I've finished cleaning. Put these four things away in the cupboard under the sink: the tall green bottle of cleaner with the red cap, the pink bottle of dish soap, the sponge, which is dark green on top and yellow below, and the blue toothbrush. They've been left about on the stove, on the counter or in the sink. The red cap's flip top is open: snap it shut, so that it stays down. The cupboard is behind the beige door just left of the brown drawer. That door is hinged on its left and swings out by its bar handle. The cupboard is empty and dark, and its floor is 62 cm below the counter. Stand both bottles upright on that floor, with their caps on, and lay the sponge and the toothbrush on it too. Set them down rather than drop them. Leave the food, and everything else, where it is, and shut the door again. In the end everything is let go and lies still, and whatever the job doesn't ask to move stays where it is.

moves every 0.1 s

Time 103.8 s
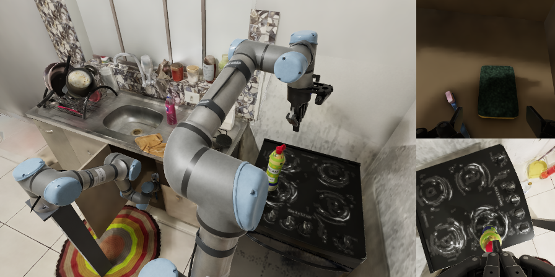C542 R577641419513598488435500424000 L404894551513577563598500480087

L472475442507495501500
L464463428508494500500
L457451417510493500500
L451437410511492499500
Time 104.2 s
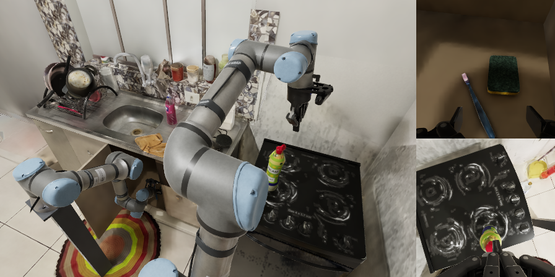C542 R577641419513598488435500424000 L396887535509573568599502485087

L446425408512492499500
L457438429509493499500
L456431431509493498500
L457426435509493498500
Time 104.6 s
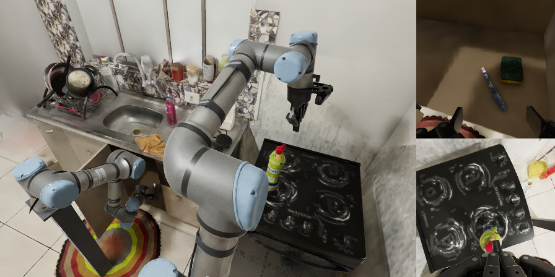C542 R577641419513598488435500424000 L385871515505566575600502491087

L456420436509493498500
L457419440509494498500
L462426450507495498500
L471442463506496498500
